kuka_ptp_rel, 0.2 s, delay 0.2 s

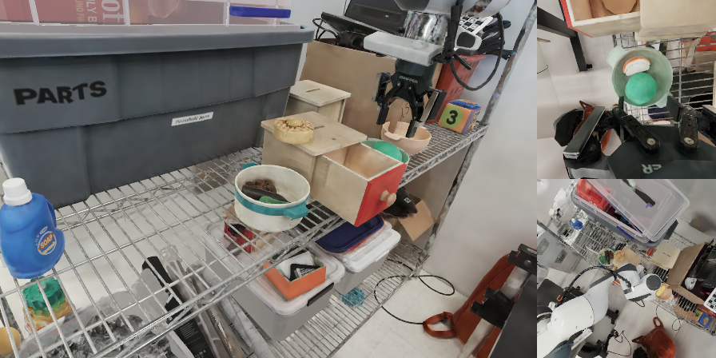R joints -7 52 -21 -83 23 130 60, 664 -273 105, 0 4 -100, 100 -9 0, 70. Camera 357 382 353, 61 -60 -51, -65 -75 10

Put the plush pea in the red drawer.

PTP_REL {A1 -0.23, A2 2.23, A3 0.48, A4 1.37, A5 0.47, A6 0.83, A7 0.11}
